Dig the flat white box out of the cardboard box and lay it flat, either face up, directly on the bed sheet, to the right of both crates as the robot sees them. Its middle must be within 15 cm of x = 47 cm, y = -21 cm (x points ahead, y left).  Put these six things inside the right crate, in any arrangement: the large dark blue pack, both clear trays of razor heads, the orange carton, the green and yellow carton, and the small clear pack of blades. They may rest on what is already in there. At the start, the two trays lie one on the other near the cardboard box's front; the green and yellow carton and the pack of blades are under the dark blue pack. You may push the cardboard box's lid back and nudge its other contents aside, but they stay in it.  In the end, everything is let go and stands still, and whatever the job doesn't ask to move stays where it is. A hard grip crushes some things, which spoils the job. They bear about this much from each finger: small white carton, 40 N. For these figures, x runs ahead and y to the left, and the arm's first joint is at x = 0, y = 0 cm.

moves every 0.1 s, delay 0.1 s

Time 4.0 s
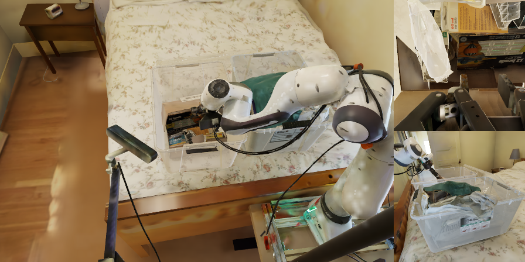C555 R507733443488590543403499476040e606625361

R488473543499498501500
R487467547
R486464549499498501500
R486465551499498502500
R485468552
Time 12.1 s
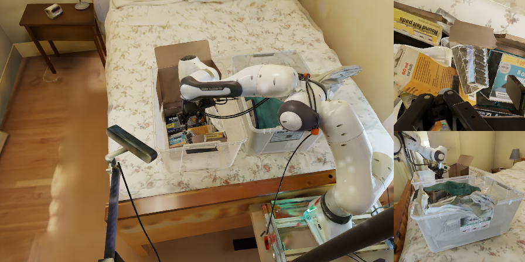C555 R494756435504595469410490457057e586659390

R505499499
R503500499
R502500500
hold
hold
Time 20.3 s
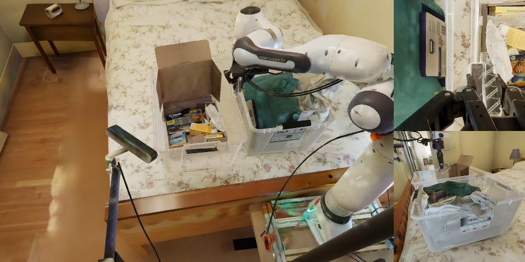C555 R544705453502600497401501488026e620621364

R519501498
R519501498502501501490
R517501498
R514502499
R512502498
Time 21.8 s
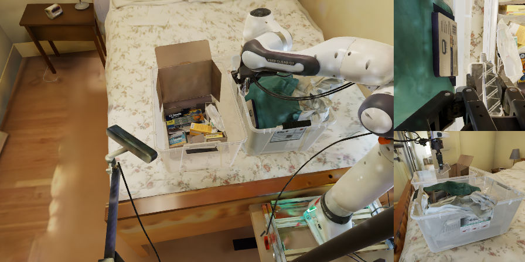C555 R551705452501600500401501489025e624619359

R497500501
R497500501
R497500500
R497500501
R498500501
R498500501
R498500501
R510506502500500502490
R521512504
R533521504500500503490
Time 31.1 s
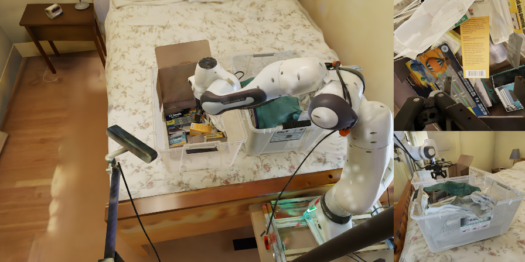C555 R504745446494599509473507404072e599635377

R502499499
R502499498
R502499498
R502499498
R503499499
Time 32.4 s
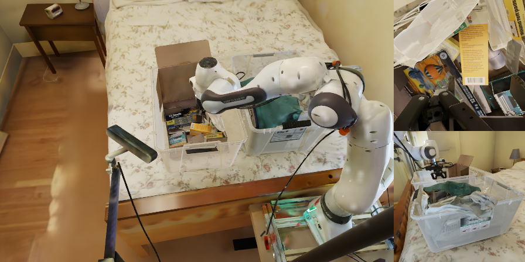C555 R507748445497600504473503404066e599637379

R496547506482492501500
R492548504485493502500
R488547500488494503500
R487544496491496503500
R487540494494497503500
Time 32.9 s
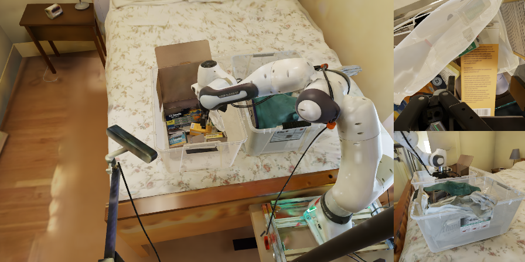C555 R510765446499599486480486403066e596647389

R487533495496498503500
R487527497498498504500
R487518500499498504500
R489511501500499504500
R489507502500499504460
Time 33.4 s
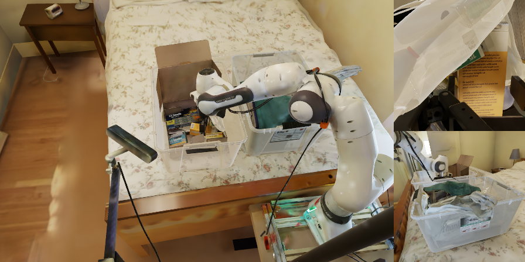C555 R510775444500598482480482403066e594652392

R490505502500499504460
R490505502500499503460
R490505501500499503460
R492505501500499503460
R493505501500499502460
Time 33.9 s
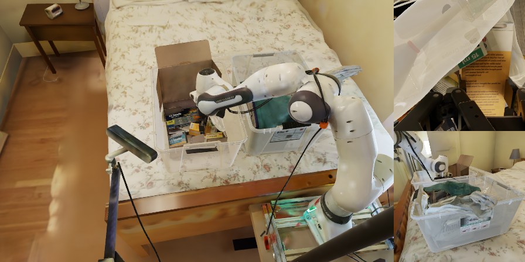C555 R508775444498598482481482403044e594653393

R495505500500499501460
R497505500
R498505500
R499505499
R500505499
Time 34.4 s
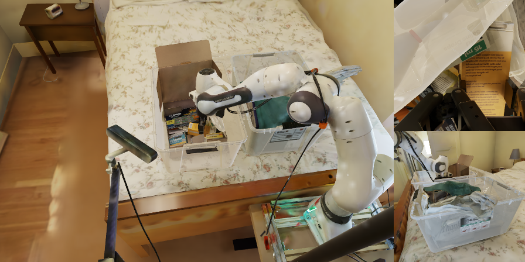C555 R507775444497598482482482403044e593654393

R495499498
R490494497
R485484495
R484474494
R488455496
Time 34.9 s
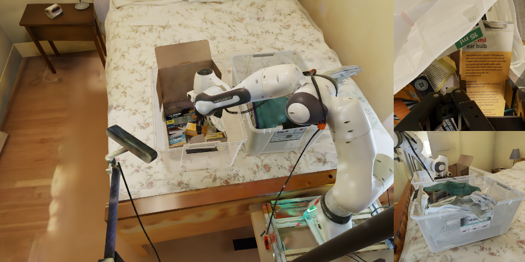C555 R503774444496598483484482403044e592654392

R494439497499502498490
R498427497499502498490
R502420496499502497490
R507438495499503497490
R510459495499503497490
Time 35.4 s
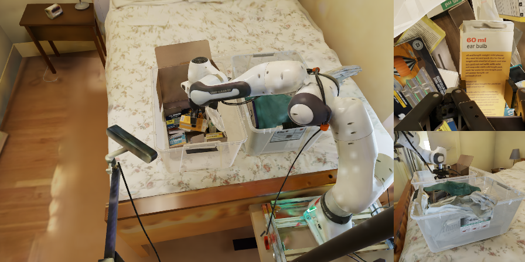C555 R497756444494598483485482403044e592651390

R512479495499503496490
R513489495499502496490
R512491496499502496490
R511491496499502496490
R510491497499502497490
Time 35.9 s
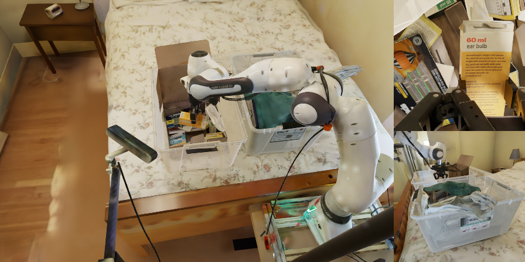C555 R497751443495598482484482403044e593649388

R508491499
R506492501
R505495501
R503499501
R502502500
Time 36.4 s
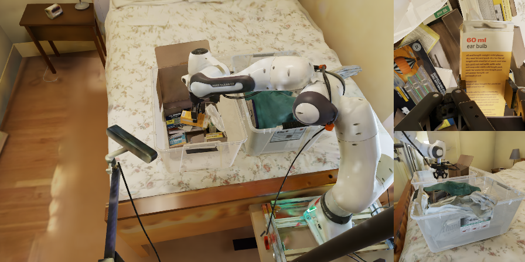C555 R499748443497598481482481403044e594647388

R501503499
R501503499
R500502499
hold
hold
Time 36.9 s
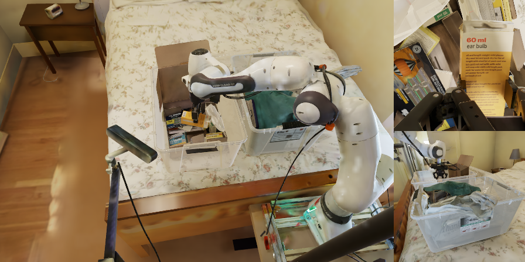C555 R500748442497598481482481403044e594647388

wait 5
R501486503502505501490
R502472505504510501490
R506452507505517501490
R509438508506521501490
R513433508507523501490
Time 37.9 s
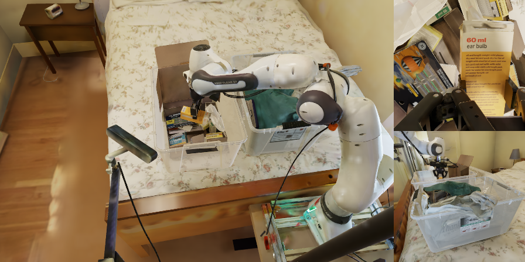C555 R499741445494599486472485405044e596644385

R517433506506525501490
R525441505506525501490
R531448503505525501490
R539458503505525501490
R544465503505526501490
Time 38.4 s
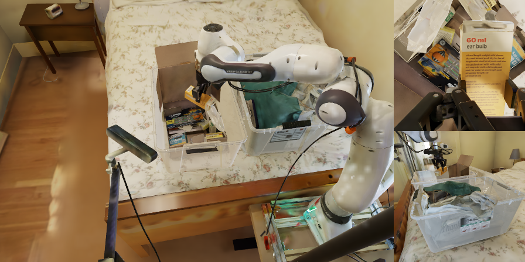C555 R505717449490599498444493418044e605632376

R548475502505524501490
R551482501505522502490
R547488499504518502490
R548491499504517502490
R549492499504517501490
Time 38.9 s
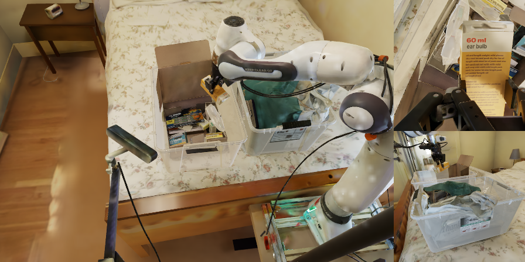C555 R521708451489599508423497436044e615623365

R548493500505517501490
R549494501505517501490
R550495501505518502490
R548496501505517502490
R548500501505517502490
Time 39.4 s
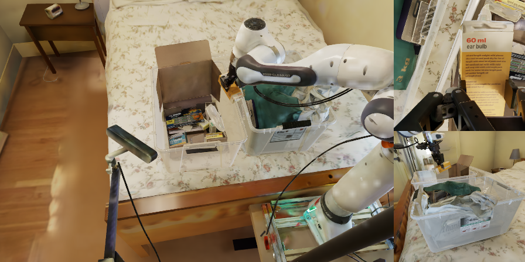C555 R538706453491598516411499455044e624618356

R548504501505517501490
R545506500505516501490
R544511501505516501490
R544515502505516502490
R541516502505515502490
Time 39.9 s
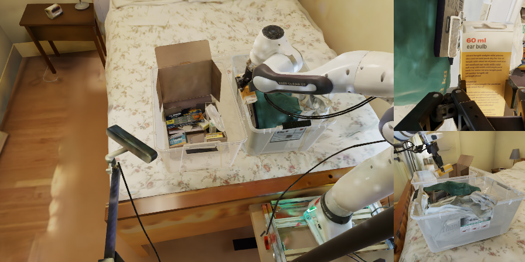C555 R555709453495597524403501475044e631616348

R533525505504512502490
R524532507503509501490
R514525507502506501490
R506528509501503501490
R500528512
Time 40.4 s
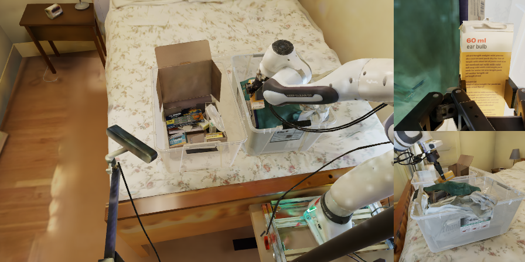C555 R566719454497596528401500488044e633616345

R498526513
R498526514
R498523514
R498520514
R498516513
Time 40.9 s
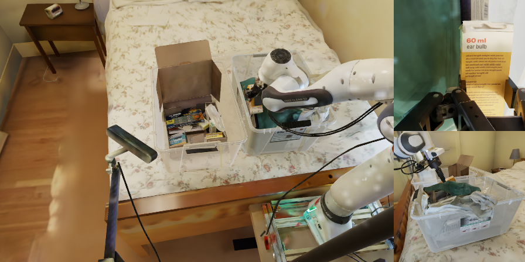C555 R566728455496596529401500488044e631616349

R498513512
R498511512
R498511511
R499511511
R499511511
